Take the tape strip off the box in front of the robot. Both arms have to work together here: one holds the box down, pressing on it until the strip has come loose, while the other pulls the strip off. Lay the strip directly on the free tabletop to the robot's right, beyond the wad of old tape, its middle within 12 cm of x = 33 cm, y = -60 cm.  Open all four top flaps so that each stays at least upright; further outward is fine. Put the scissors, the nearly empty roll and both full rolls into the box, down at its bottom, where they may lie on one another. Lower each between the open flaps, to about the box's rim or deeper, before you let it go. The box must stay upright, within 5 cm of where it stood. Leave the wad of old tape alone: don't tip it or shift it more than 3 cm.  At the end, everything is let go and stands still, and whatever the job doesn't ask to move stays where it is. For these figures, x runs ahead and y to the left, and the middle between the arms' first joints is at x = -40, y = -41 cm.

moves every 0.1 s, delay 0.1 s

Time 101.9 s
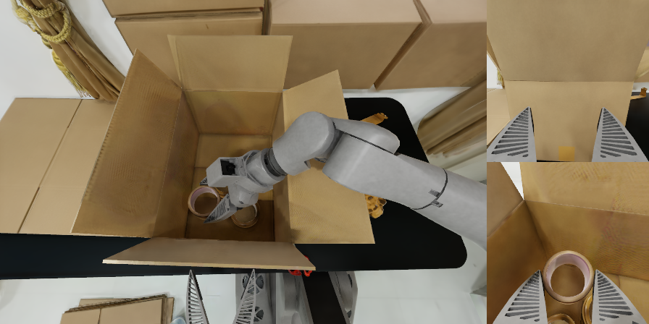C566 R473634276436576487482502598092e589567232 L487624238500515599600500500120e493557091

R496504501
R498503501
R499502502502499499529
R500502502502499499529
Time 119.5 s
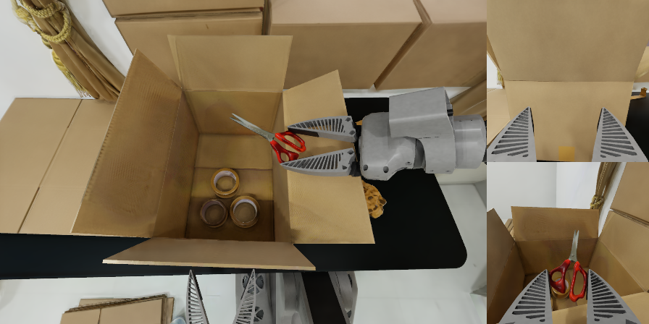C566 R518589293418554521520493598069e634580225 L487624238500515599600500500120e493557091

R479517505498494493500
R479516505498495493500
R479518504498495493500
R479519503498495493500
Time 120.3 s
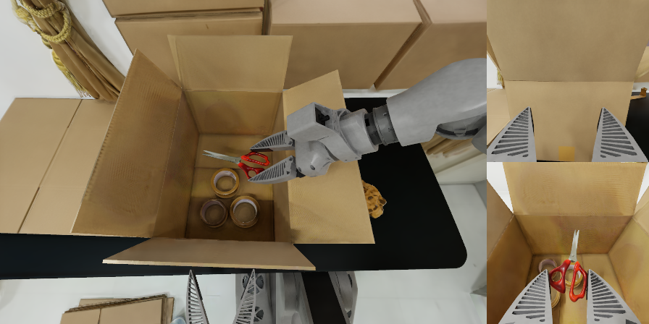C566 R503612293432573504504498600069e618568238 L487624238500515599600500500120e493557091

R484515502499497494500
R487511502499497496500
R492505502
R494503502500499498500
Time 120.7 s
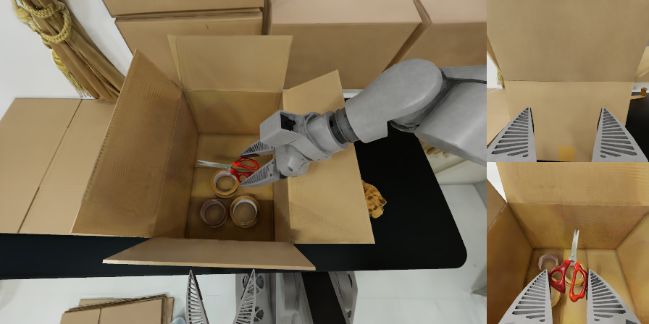C566 R498618294437578501501500600069e609564240 L487624238500515599600500500120e493557091

R494506501500499497500
R493505501
R494503501500498499500
R496503501
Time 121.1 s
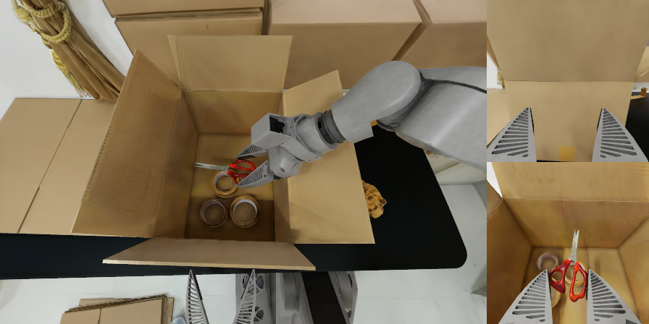C566 R497622293440580499499501600069e605563240 L487624238500515599600500500120e493557091

R496501502500499499500
R497502501
R496502501500499499500
R497503501500499498500
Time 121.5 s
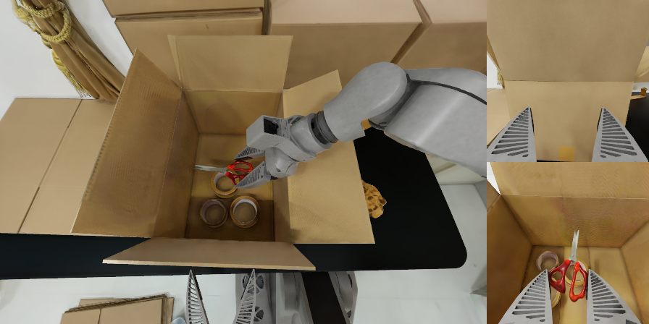C566 R496624294441581498499501600069e603562240 L487624238500515599600500500120e493557091

R497499501
R498497501501500500538
R499497501501500500538
R500498501500500500523
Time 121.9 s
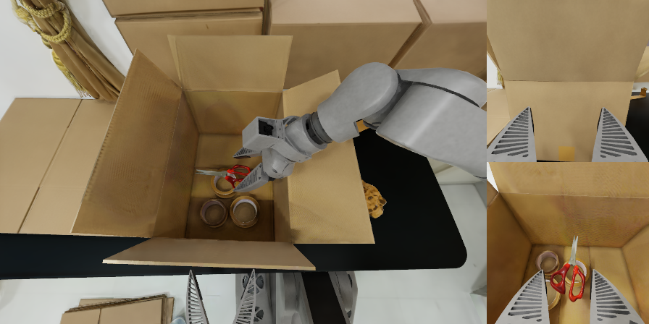C566 R495624293442582499498500600101e601561240 L487624238500515599600500500120e493557091

R501499502500500500505
R501499501
hold
hold
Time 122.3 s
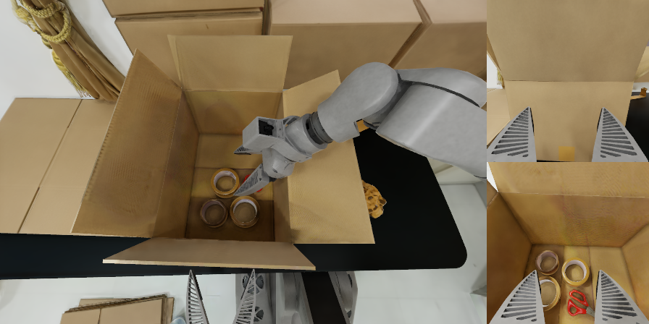C566 R495624293442582499498500600105e601561240 L487624238500515599600500500120e493557091

hold
hold
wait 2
R515481498499500503500
R530463495499499506500
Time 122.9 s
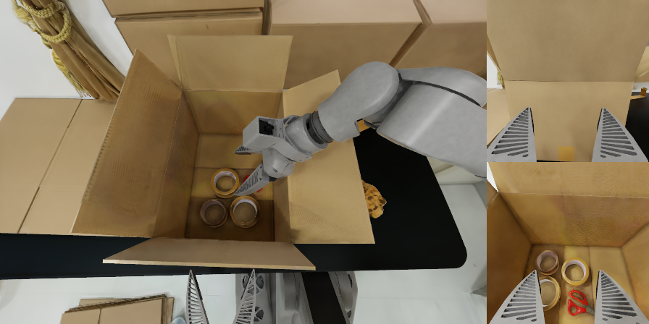C566 R496622293442581498498500600105e604561240 L487624238500515599600500500120e493557091

R540459494498500507500
R542462492497501506500
R542462491497502506500
R542462490497502506500
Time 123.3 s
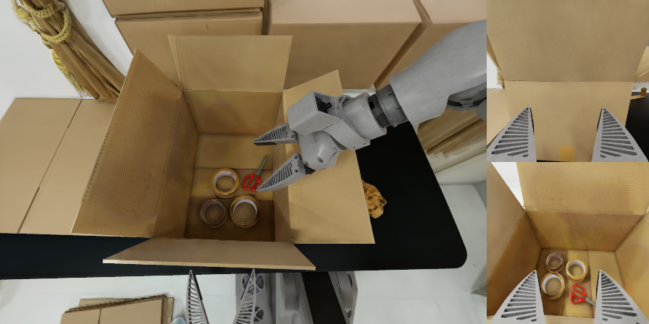C566 R511601291433574497497502600105e623560241 L487624238500515599600500500120e493557091

R542464489497502506500
R541464488497502506500
R541464488497503506500
R541464489498503505500
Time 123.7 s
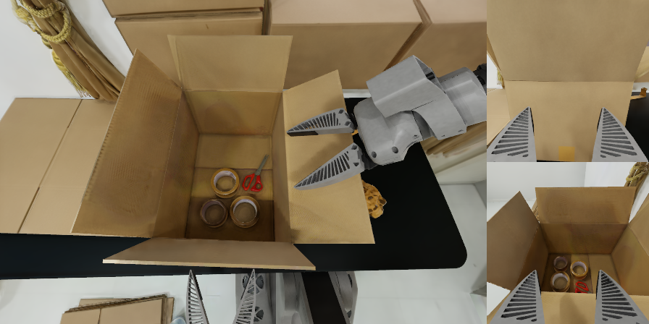C566 R527584287426567496499504600105e639559238 L487624238500515599600500500120e493557091

R541465488498503504500e540487487
R541464488499504504500e541484485
R544461494501505504500
R544463492501505504500
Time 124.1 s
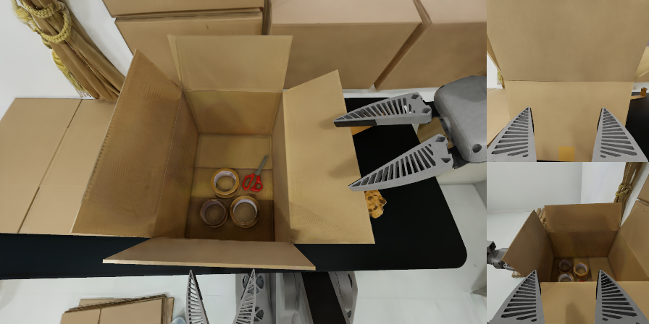C566 R543567282421561500503504600105e653554233 L487624238500515599600500500120e493557091

R526483493499503502500
R509500497e508495495
R501503497e503496499
hold
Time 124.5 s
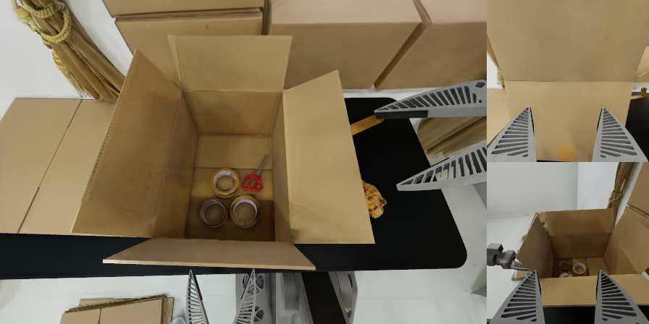C566 R550563280420560501505505600105e659552230 L487624238500515599600500500120e493557091

hold
hold
hold
hold
hold
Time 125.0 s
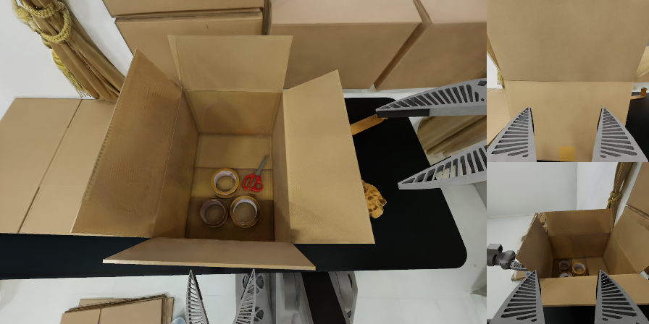C566 R550562281420560501505505600105e660551230 L487624238500515599600500500120e493557091

hold
hold
hold
hold
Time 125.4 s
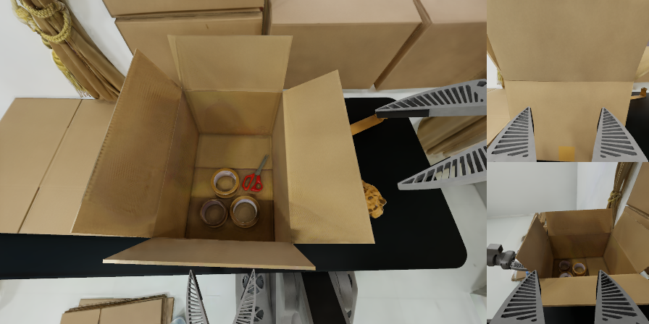C566 R550562281420560501505505600105e660551230 L487624238500515599600500500120e493557091

hold
hold
hold
hold
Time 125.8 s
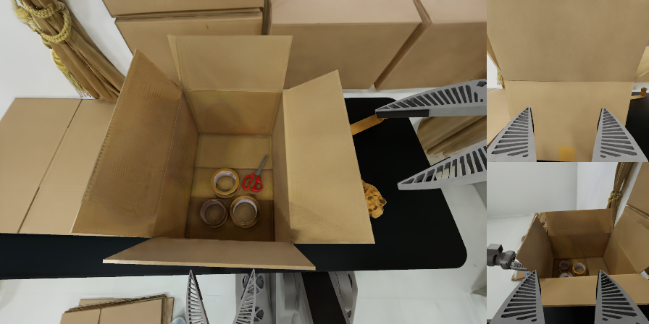C566 R550562281420560501505505600105e660551230 L487624238500515599600500500120e493557091

done
